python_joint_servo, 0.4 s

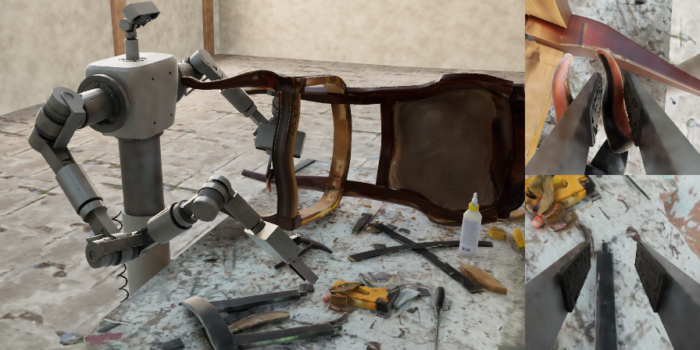R joints 144 -69 -88 -72 33 89 -50, 711 -420 163, 63 23 -74, 61 -74 29, 38. L joints -128 -70 136 -121 -67 93 8, 413 165 184, -7 -57 -82, -99 -9 15, 18. Camera 1027 -1615 874, -32 88 -34, 94 34 0
right.servo_j([2.512, -1.203, -1.528, -1.250, 0.578, 1.554, -0.873])
right.gripper.move(0.038)
left.servo_j([-2.240, -1.220, 2.381, -2.107, -1.167, 1.630, 0.144])
left.gripper.move(0.018)

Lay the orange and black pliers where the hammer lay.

left.servo_j([-2.149, -1.240, 2.419, -2.113, -1.213, 1.510, 0.277])
left.gripper.move(0.000)
